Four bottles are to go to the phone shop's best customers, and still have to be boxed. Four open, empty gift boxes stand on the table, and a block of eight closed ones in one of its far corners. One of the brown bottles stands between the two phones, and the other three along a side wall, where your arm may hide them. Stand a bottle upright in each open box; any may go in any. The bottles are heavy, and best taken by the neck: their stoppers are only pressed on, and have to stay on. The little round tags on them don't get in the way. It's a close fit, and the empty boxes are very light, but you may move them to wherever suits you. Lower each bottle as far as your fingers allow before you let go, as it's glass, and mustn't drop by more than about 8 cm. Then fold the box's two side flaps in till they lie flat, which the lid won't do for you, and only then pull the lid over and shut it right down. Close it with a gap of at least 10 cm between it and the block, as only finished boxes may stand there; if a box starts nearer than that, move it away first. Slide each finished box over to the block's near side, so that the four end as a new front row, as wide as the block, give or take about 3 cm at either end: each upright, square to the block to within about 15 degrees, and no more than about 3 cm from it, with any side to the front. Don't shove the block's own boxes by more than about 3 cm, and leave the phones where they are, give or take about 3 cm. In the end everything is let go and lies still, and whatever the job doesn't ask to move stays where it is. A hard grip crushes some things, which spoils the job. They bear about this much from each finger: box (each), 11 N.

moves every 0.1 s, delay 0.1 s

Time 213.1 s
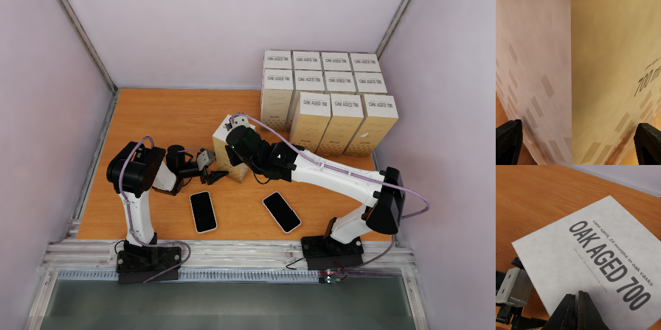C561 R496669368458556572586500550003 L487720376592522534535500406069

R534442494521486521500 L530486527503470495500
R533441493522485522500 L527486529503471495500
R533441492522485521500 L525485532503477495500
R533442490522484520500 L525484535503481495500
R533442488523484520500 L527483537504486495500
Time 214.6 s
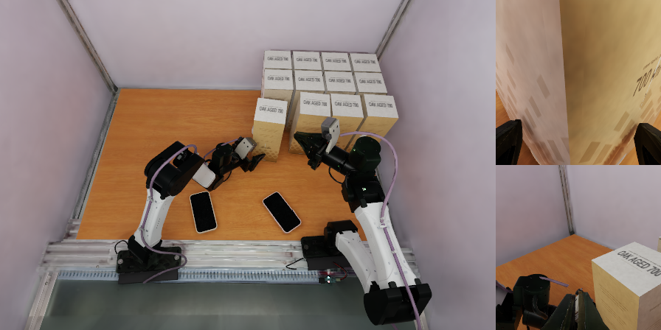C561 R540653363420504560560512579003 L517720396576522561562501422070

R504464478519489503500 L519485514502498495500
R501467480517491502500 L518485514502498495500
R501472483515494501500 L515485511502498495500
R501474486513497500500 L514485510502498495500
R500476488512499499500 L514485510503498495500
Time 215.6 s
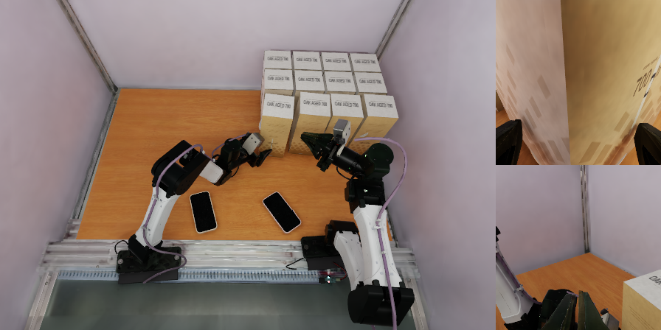C561 R542647358414493550550505586003 L523720401575522562563501423070

R501489498504501499500 L510485507502499495500
R501491499 L509485506503499495500
R501494499 L509485506503498495500
L509485506503498495500
L508485506503498495500
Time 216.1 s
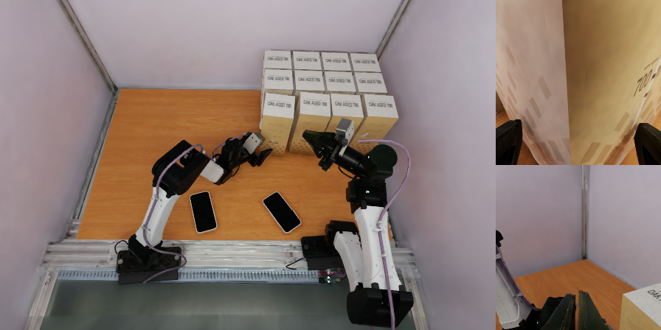C561 R542643357414490550551500586003 L523720401575523562563501423070

L508486505503499495500
L505486503502499496500
L503487503503500496500
L502488502503500497500
L502488502503500497500
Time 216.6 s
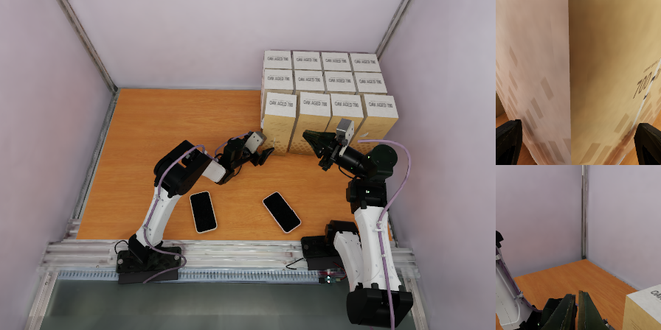C561 R542643357414490550551500586003 L525720402575522563565500424070

L502488502503500497500
L502489502503500498500
L501489501503500498500
L501491501503500498500
L500493501
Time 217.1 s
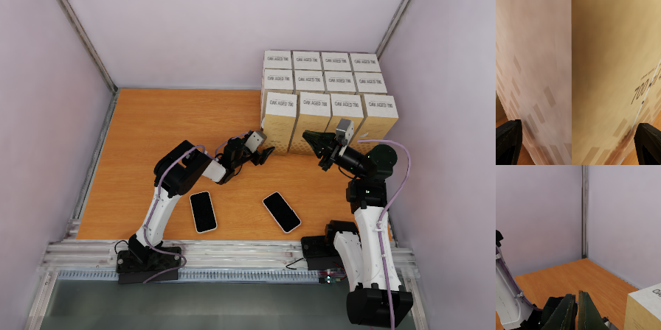C561 R542643357414491550551501586003 L525719402575520563565500424070

L500495501
L499497500
hold
hold
hold
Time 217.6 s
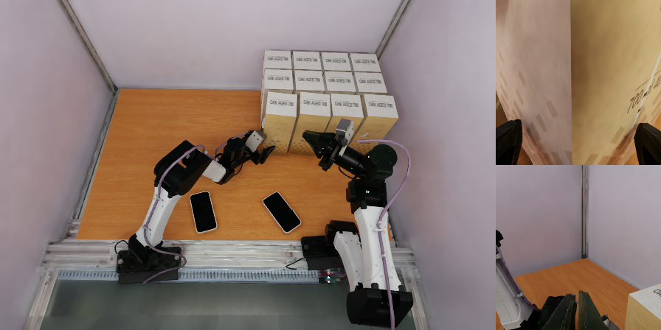C561 R542643357414491550551501586003 L525717403575518564565500424070

L497498498
L494498496499500502500
L487494490
L481491484498500503500
L473488476496500504500
L468493472494501506500
L464497470492501508500
L462499470491501509500
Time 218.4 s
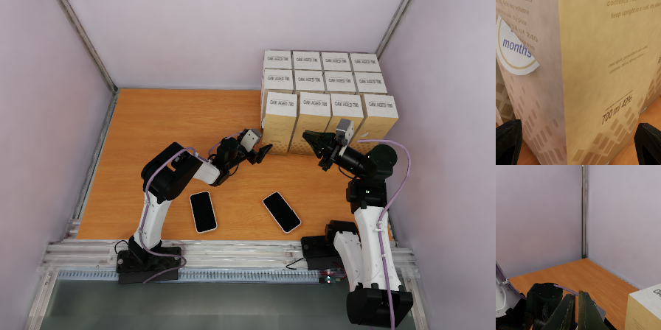C561 R542643357414491550551501586003 L521706397575514564565501424070

L462495470490501510500
L463490468490501510500
L466490469490501510500
L469494471489501511500
L475511477488501511500
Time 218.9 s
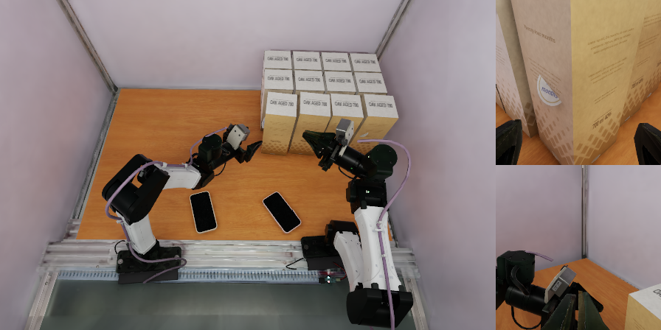C561 R542643357414491550551501586003 L510686388575510565565502424070

L479527482486501512500
L484543487485501513500
L488551490485501513500
L490548492487501512500
L491544492488501511500
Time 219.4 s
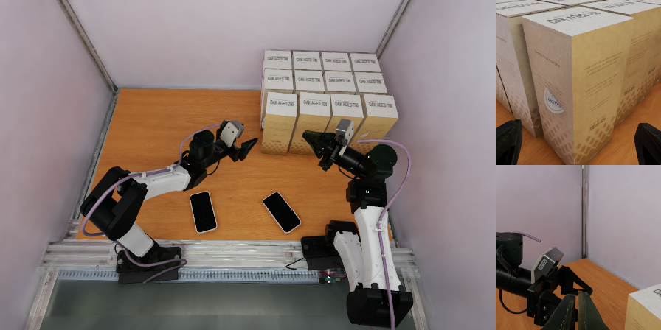C561 R542643357414491550551501586003 L506679384575512565565502424070

L491541493489501510500
L491540493490501509500
L492535493491501508500
L495526495493501506500
L498515497495501504500
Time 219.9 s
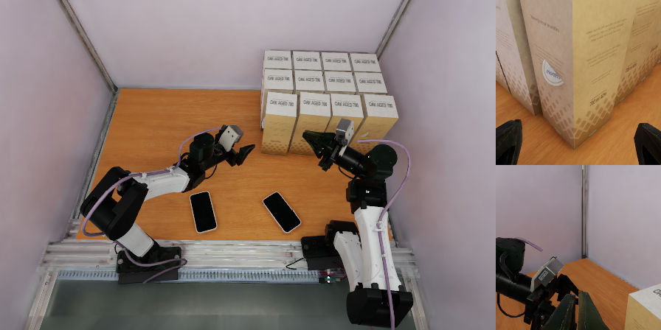C561 R542643357414491550551501586003 L504687383574521563565501424070

L500507499498500502500
L500504500
hold
hold
hold
R500500500500500500540
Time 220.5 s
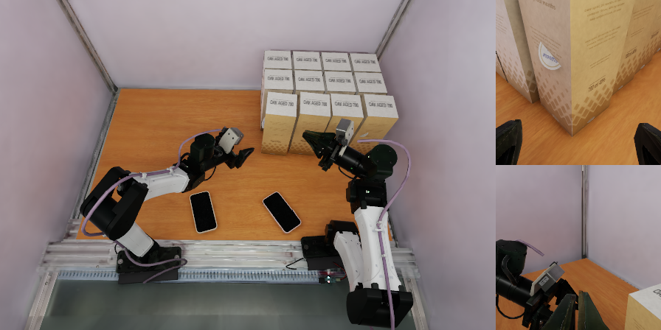C561 R542643357414491550551501586003 L504690382574525562564500423070

R500500500500500500540
R500500500500500500540
R500500500500500500529
R500500500500500500524
R500500500500500500510
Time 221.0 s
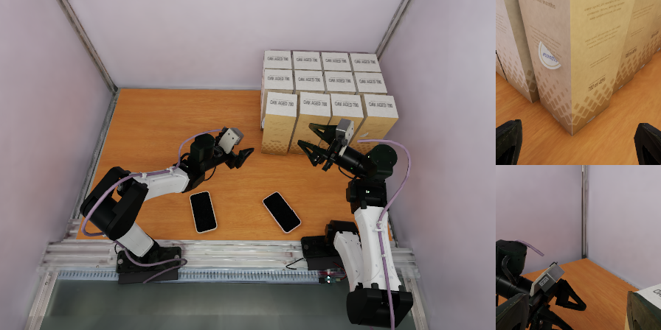C561 R542643357414491550551501586065 L504690382574525562564500423070

hold
hold
hold
hold
hold
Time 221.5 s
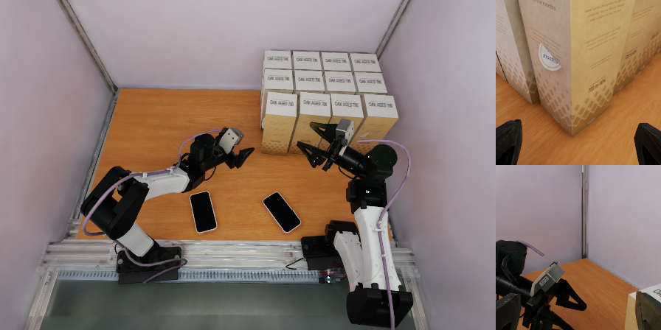C561 R542643357414491550551501586070 L504690382574525562564500423070

hold
hold
hold
hold
hold
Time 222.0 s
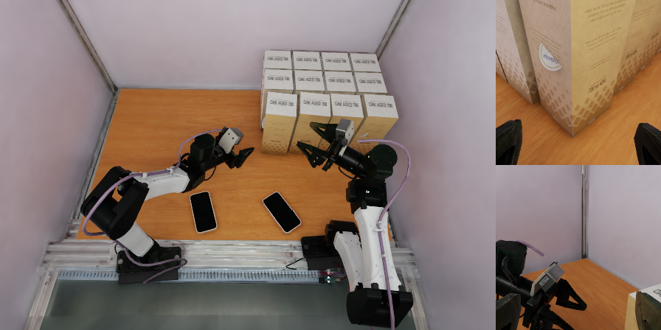C561 R542643357414491550551501586070 L504690382574525562564500423070

hold
hold
hold
hold
hold
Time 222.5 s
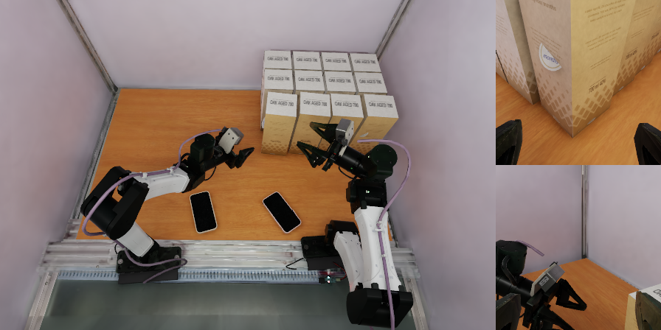C561 R542643357414491550551501586070 L504690382574525562564500423070

done
